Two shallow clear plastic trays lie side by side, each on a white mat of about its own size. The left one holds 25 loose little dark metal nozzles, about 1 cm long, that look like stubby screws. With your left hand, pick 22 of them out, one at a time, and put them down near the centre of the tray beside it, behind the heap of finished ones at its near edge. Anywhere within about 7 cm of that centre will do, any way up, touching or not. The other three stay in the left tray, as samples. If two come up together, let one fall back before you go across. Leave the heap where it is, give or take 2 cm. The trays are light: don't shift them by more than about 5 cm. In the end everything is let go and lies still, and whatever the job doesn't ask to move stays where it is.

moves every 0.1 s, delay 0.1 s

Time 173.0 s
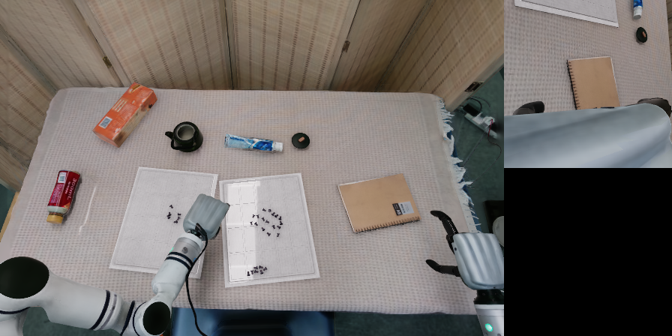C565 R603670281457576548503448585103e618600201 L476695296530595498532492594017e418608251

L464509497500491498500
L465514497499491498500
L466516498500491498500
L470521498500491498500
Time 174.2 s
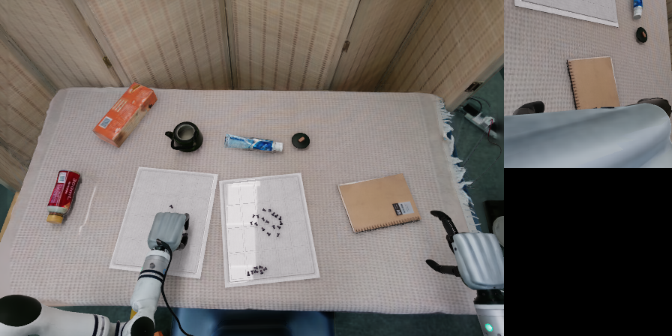C565 R603670281457576548503448585103e618600201 L452713293538592508500492600017e409624239

L498505500500497499500
L499505501
L499506501
L500507500
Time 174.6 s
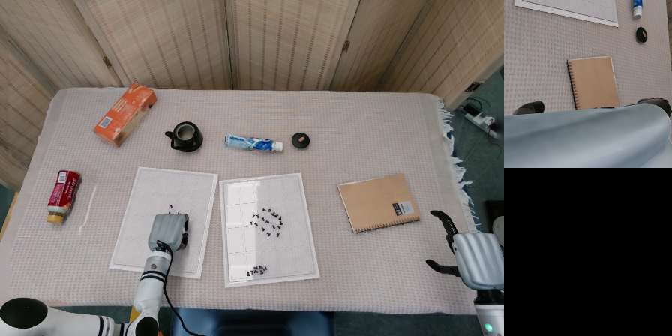C565 R603670281457576548503448585103e618600201 L451715293539592509497491600017e410627238

L500505500
L499502500
hold
hold
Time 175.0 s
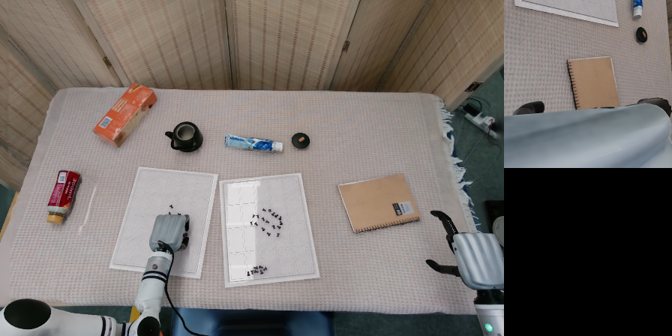C565 R603670281457576548503448585103e618600201 L451716293539592509497491600017e411628237

hold
L499502500500500500495
L499503500500500500495
L500503499499500500495
L501502499499500500495
L501502500500500500495
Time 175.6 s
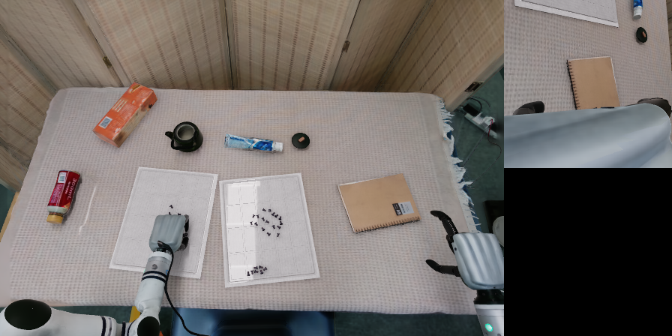C565 R603670281457576548503448585103e618600201 L451717293539592509497492600015e410628237

L501501500500500500495
L500493500499508500495
L500486500499516500500
L510471512500519501500
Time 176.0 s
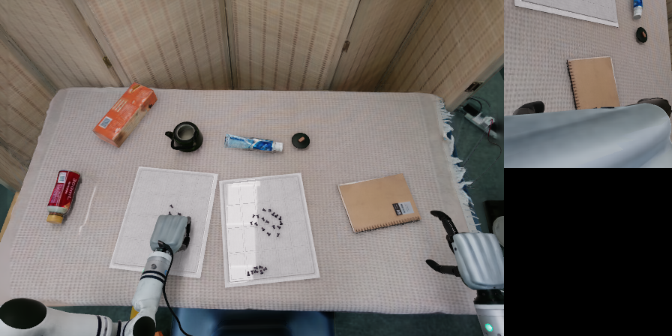C565 R603670281457576548503448585103e618600201 L452716293540591505505493600008e409624238

L524461521499519502500
L519471517501511500509
L504489507501503500500
hold
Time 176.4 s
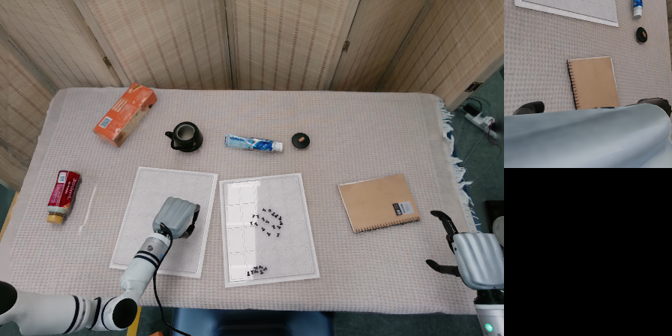C565 R603670281457576548503448585103e618600201 L458705298540592497524493597008e407611244

hold
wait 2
L521486500501505502500
L542474499502509504500
L554466500503511503500
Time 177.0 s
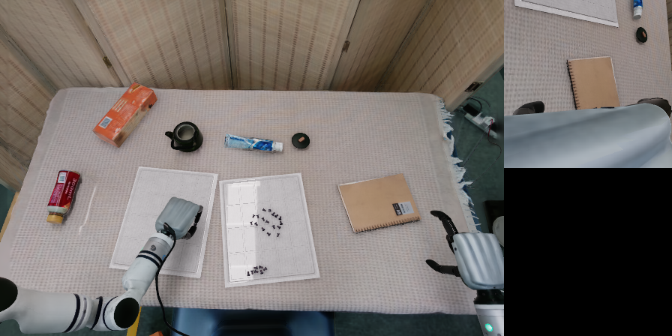C565 R603670281457576548503448585103e618600201 L463702297536593495529494596007e409608246

L551467499502511504500
L544483500502510504500
L540498500502509503500
L534508497500507503500
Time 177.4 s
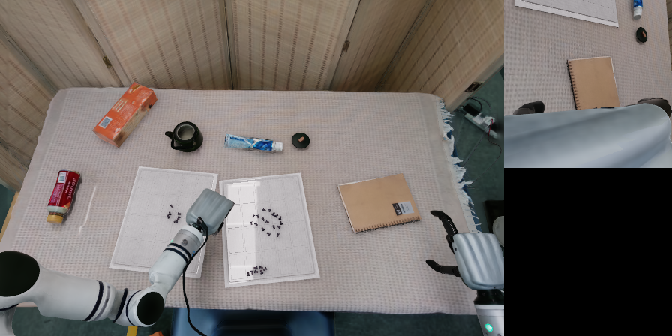C565 R603670281457576548503448585103e618600201 L482693298529595493543493590007e420602253

L533514497501508502500
L531520498501508502500
L528523497501508503500
L522525497501507503496
